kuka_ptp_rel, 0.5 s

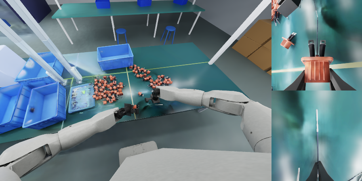R joints -49 -44 89 79 2 -34 52, 519 -235 12, -3 -1 -100, 100 2 -3, 1. L joints 41 44 -88 -100 -5 16 10, 472 -5 97, 40 -62 -67, -79 14 -60, 32. Torso joints -182. Base. Head -12 57. Camera 170 45 852, 53 -12 -84, -20 -98 2

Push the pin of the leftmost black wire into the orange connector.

R: PTP_REL {A1 3.76, A2 -3.20, A3 -5.39, A4 -1.77, A5 -8.42, A6 15.83, A7 -4.18}
R: GRIP(0.0)
L: GRIP(0.0)
